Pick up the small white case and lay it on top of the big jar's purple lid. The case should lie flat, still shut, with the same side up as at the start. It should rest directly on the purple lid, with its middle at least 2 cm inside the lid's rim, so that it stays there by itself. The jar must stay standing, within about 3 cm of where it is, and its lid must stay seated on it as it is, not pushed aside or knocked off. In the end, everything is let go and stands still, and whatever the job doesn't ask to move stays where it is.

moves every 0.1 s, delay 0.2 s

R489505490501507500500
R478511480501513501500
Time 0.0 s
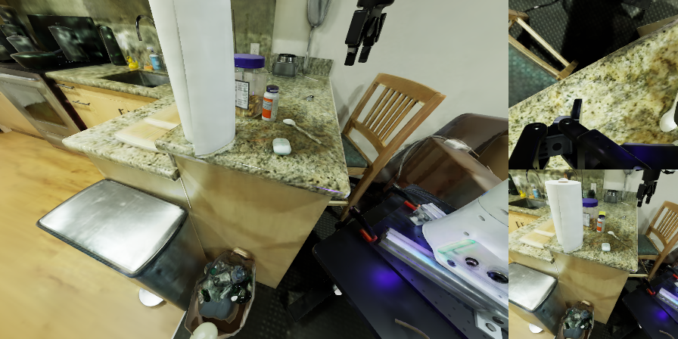C542 R571516381507600495428502431088e639432290

R462519465502518501500
R451525455502521502500
R445528448502522502500
R444529446503523502500
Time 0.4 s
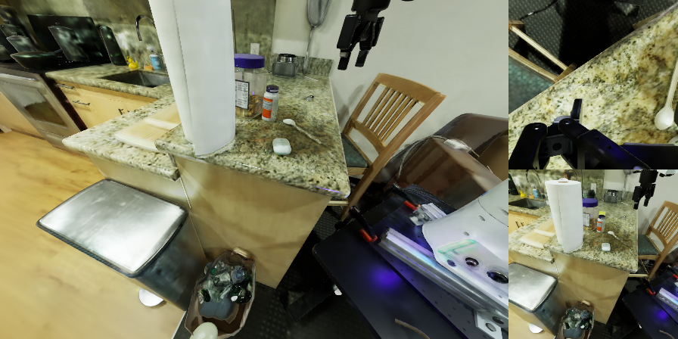C542 R565519375506600495420502440088e638432290

R445529447503523502500
R445529448502523503500
R445529449502523503500
R445529449501524503500
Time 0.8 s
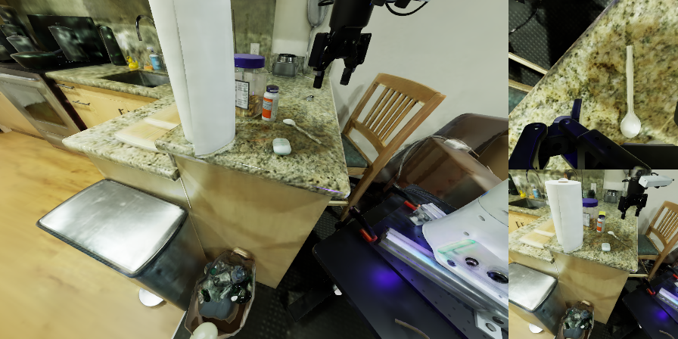C542 R549527358504600497409502459088e636432288

R445529450501524502500
R444529450501524502500
R450526457501524502500
R456521464501523502500
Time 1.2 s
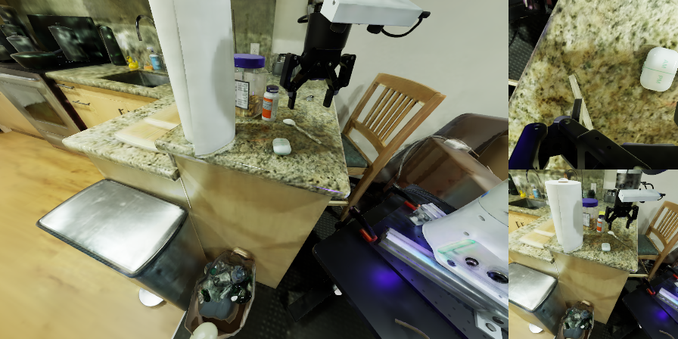C542 R533536342502600499402501480088e632433289

R470512480501517502500
R481505493501510501500
R489500501500505501500
R493497503
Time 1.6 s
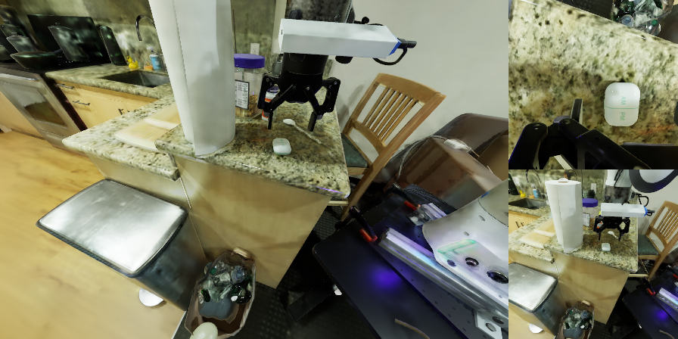C542 R522543330500600500400500500088e627433292

R494497503
R495497503
R496498503
R497499503
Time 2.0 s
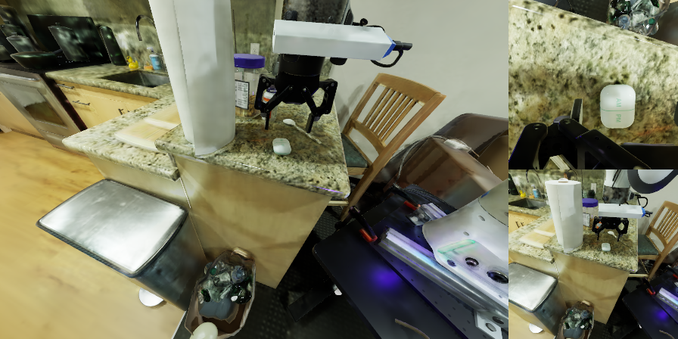C542 R521543330499600499400499503088e626433293

R499500502
hold
hold
hold
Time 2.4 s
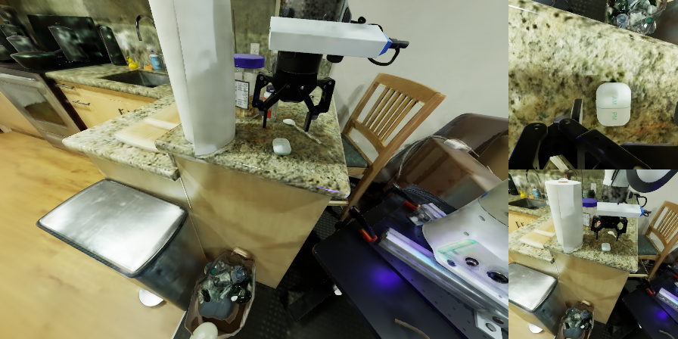C542 R520542331499600500400499503088e625433293

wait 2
R503505509500497499500
R506510518500494499500
R506521520500494500480
R505531517500495500480
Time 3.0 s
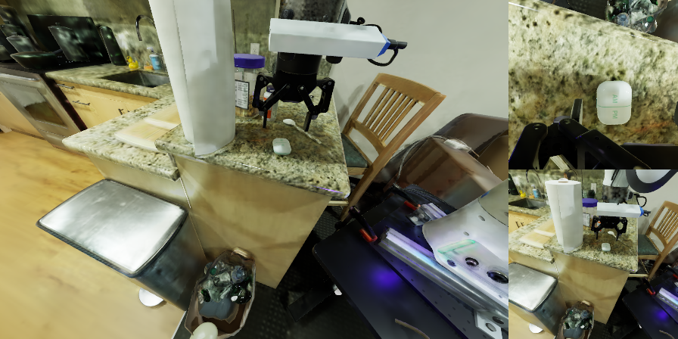C542 R520543332499600500400499503088e625433294

R503536510499496500482
R503536504499497500492
R502529500
R503522500
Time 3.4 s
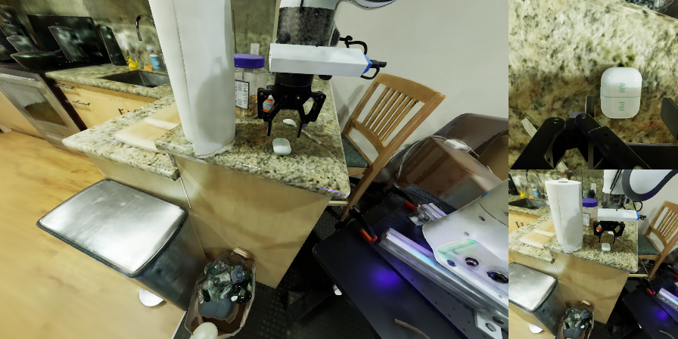C542 R521550337500600500400500500067e622434298

R503513499
R504507499
R504504499
R504502499
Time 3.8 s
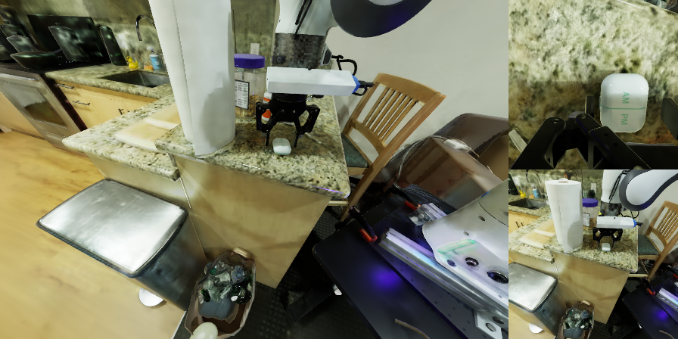C542 R521556337500600499400500499067e619435302

R504502499
R504502499
R504502499
R504501499
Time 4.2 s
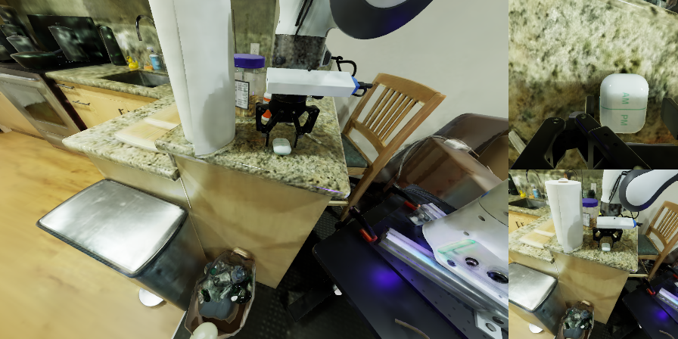C542 R521556337500600499400500499067e619435302

R503499500
R502498500
R501497500
R501498500
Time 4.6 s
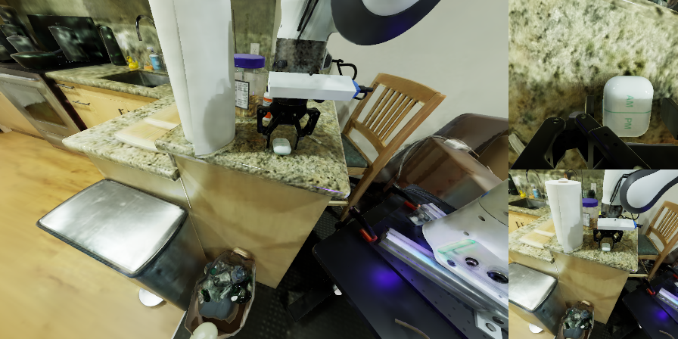C542 R521557337500600499400500499067e619435302

hold
hold
hold
hold
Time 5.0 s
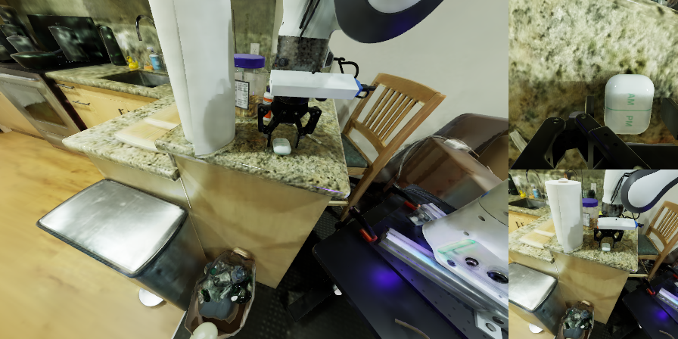C542 R522557337499600500400499498067e620434301

hold
R499500499500500500460
R499500499500500500460
R499500499500500500460
R499500499500500500460
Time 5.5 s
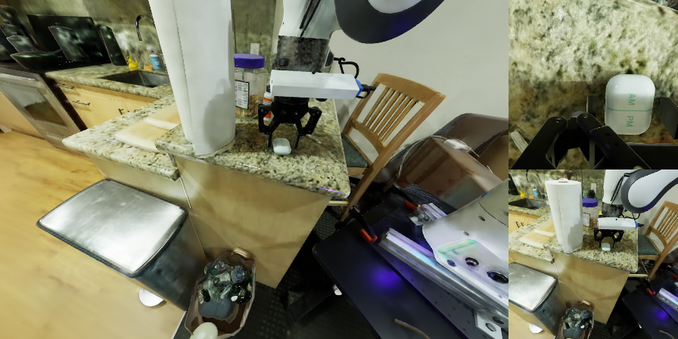C542 R522557337499600500400499498059e620434301

R499500499500500500460
R499500499500500500460
R500485502500500500460
R500470505
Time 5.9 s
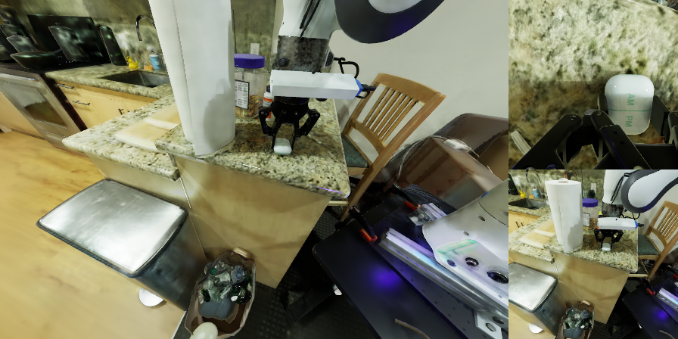C542 R522557337499600500400499498045e620434301

R500448510
R501430515
R501419522
R500416526
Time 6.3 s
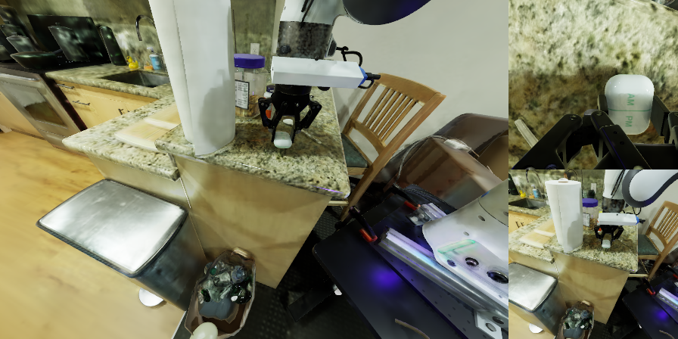C542 R521552338499600501400499498045e621434299

R497420532
R494425537496500499490
R488433545496500499490
R484440553496500498490
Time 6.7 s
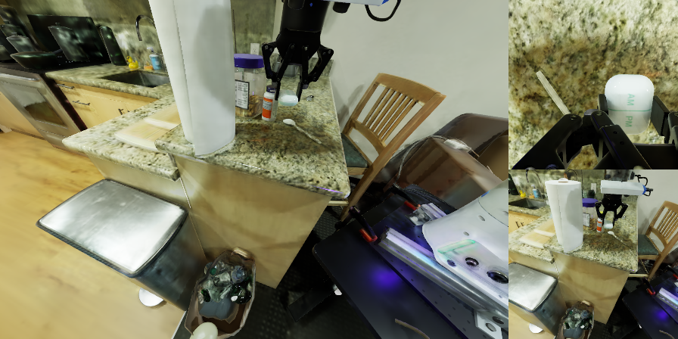C542 R521526347498600504400498498045e626433295

R476453562496500498490
R470464569496500497490
R462479575496500497490
R457490577495500497490
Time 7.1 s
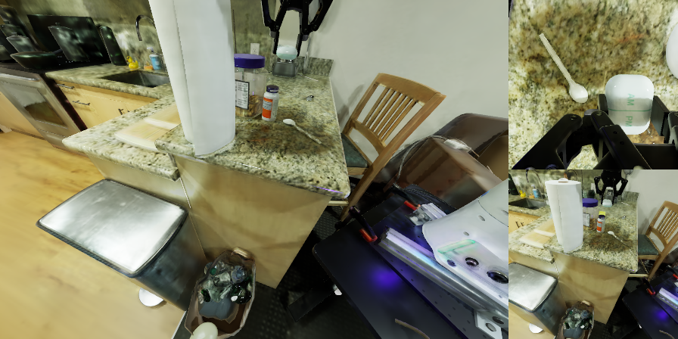C542 R517507361497600504400497498045e623434301

R453502575495500497490
R451510571496500497490
R454515558496500497490
R459516546497500498490
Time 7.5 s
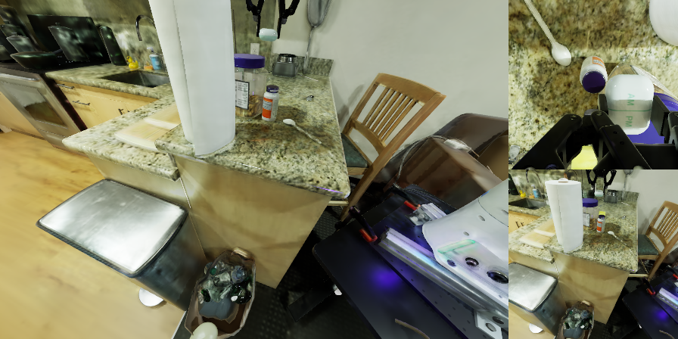C542 R509502378497600503400497498045e613439316

R471512530497500498490
R483506518
R493501510
R498498507
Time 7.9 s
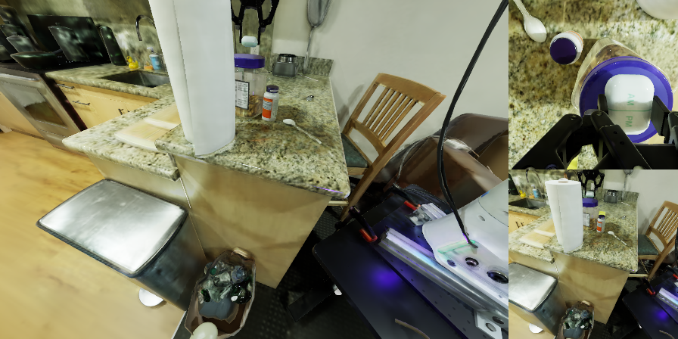C542 R496507393497600501400497498045e599451331

R501498506
R502500505500500497490
R500502506
R499501505
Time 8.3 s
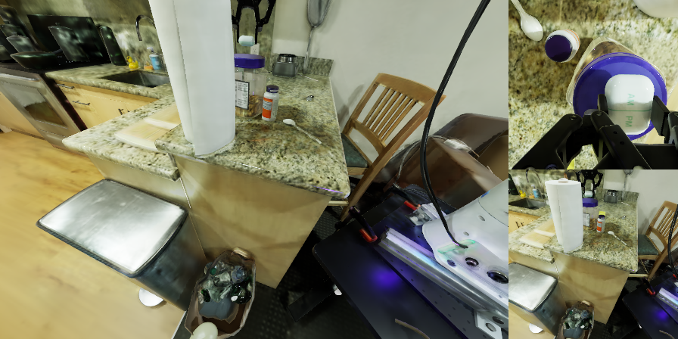C542 R495507394498600500400498498045e597454333

R499499504
R500498502
R500497500
R501498499
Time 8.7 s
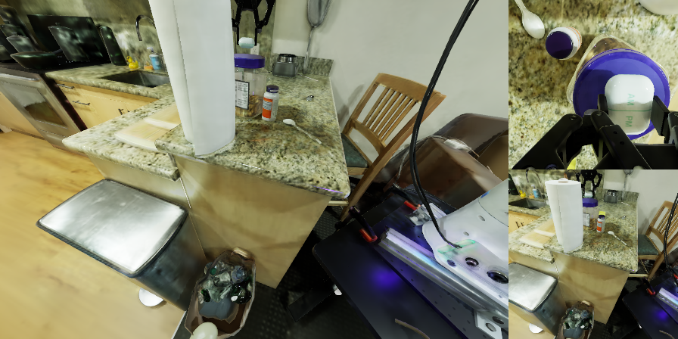C542 R495508395500600500400500498045e595456334

hold
hold
hold
hold
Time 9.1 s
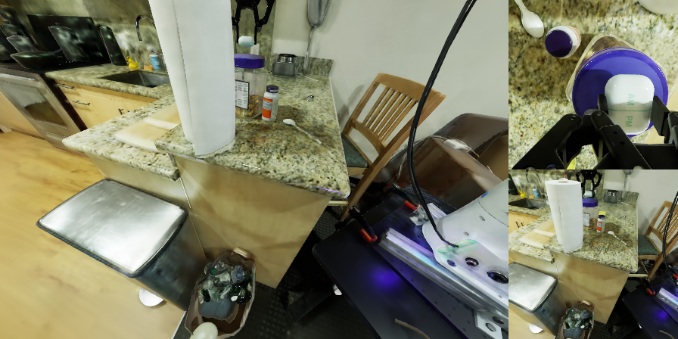C542 R495507395499600500400499498045e595457334

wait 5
R502506503
R502511507
R501515509
R500517509
R497516508
R495514507
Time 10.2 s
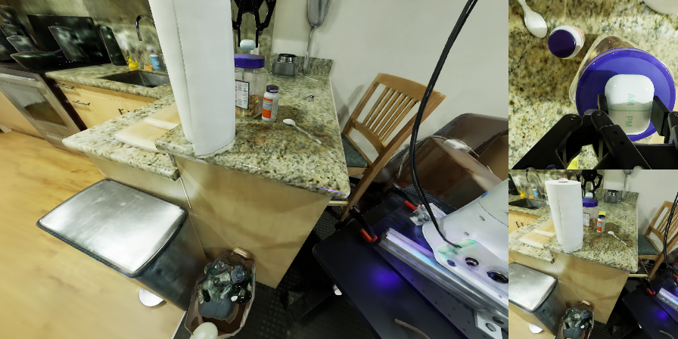C542 R496509396501600499400501498045e595457334

R495510506
R495506505
R495503505
R495502505
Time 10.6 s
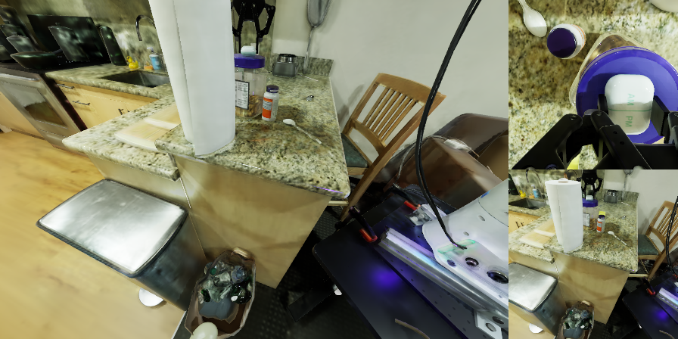C542 R496513396502600499400502498045e595457334

R495502505
R495502505
R497502504
R498502503
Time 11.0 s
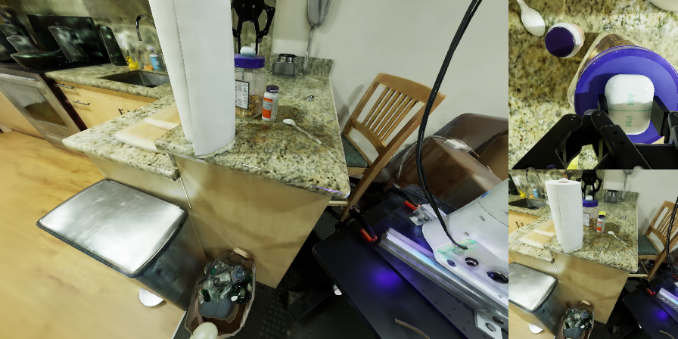C542 R496513397501600499400501498045e595457334

hold
hold
hold
hold
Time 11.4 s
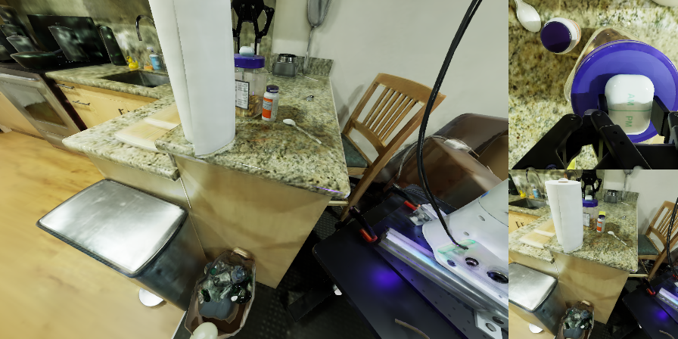C542 R495513398499600500400499498045e595457334

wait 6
R500501499499500500540
R500500499500500500540
R500499499500500500540
R499496499500500500535
R499481500500501501526
